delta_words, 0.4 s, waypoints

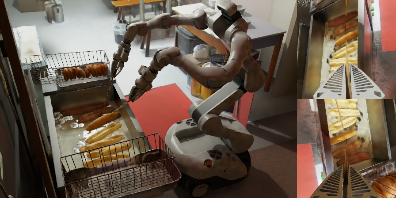R -239 1054 1830, -40 89 -23, -88 -44 -16, 12. L -101 1042 1517, -52 85 3, 81 48 34, 12. Base. Camera 1173, 0 56 83, 100 0 0

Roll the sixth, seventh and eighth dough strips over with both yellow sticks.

R left 8 up 14 near 27 close 12 L right 19 up 7 near 59 ccw 1 close 12 B499501499
